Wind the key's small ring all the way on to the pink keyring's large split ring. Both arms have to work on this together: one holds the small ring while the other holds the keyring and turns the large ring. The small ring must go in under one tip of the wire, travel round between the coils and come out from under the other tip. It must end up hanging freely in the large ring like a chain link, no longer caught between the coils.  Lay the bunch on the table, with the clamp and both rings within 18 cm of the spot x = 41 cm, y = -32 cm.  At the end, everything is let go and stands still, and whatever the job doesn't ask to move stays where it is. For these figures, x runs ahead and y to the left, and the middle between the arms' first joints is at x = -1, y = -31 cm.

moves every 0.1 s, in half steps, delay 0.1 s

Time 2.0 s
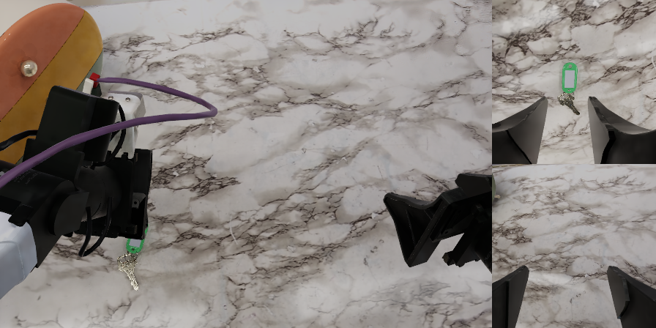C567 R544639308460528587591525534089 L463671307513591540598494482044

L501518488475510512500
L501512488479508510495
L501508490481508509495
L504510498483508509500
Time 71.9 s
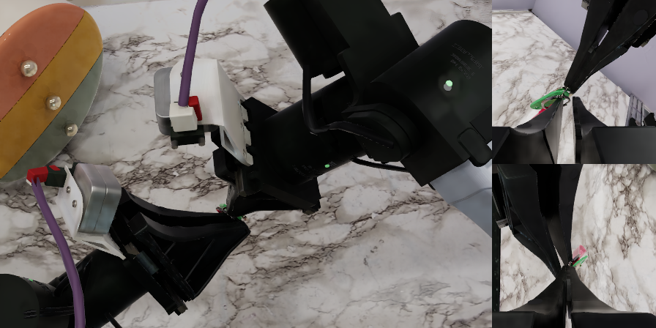C567 R492622294426565483489513599001 L498626292578488561549452427012

R502508502504500494499
R500506502
R498504502
R496502502
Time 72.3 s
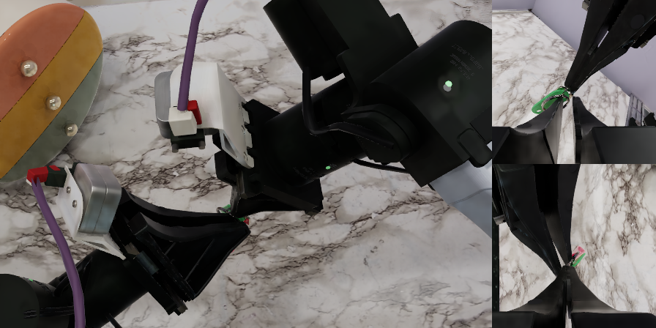C567 R493623294428567484489512599001 L498626292578488561549452427012

R496500502
hold
hold
hold
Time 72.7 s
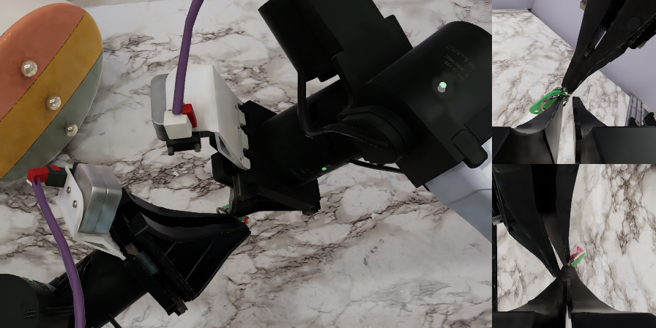C567 R493623295428568484489511599001 L498626292578488561549452427012

hold
L500500500496488504500
L500500502494478505500
L502500502489470507500
L496498506489464509500
L489502511489468507500
L487504515492476505500
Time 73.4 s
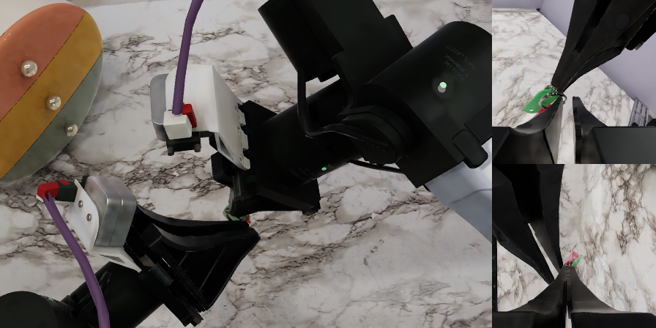C567 R492623295428568484489511599001 L501626290573491568556452433012

L485506515494484504500
L489504511496490504500
L493500507498492502500
L494498505498494502500
